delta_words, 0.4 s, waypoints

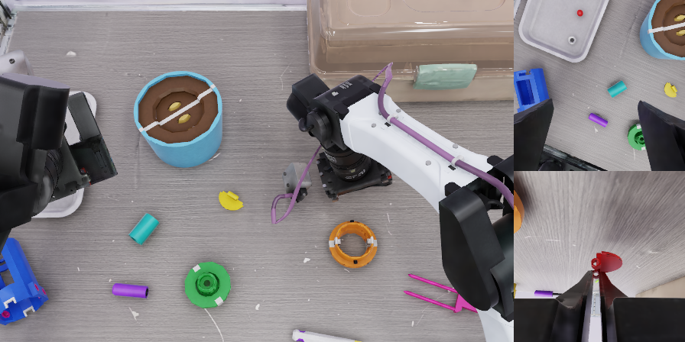R 171 809 361, 27 96 3, -19 2 98, 8. L -269 598 287, -26 73 63, 93 1 38, 90. Camera 856, -3 90 42, 100 4 0

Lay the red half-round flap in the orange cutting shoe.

R left 44 up 39 near 95 tipaway 2 cw 12 tipleft 2 close 8 L right 0
